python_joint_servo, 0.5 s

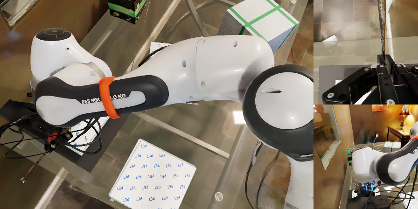R joints -17 66 66 -105 -41 122 96, 390 451 60, -41 22 -89, 51 86 -2, 8. Camera 151 201 801, 45 -6 -89, -3 -100 6
arm.servo_j([-0.301, 1.160, 1.161, -1.835, -0.713, 2.122, 1.668])
arm.gripper.move(0.008)

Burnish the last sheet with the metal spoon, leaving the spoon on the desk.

arm.servo_j([-0.606, 1.036, 1.260, -2.042, -0.736, 2.123, 1.677])
arm.gripper.move(0.000)
